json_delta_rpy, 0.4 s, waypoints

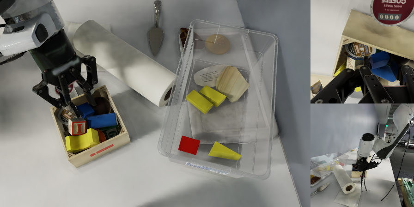R 522 45 66, 24 -46 -86, 75 65 -14, 39. Camera 659 -220 570, 4 46 -89, 100 -8 0

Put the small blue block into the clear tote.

{"arm": {"rotation": {"roll": 0.0, "pitch": 0.1, "yaw": -0.1}, "grip": 0.00}}
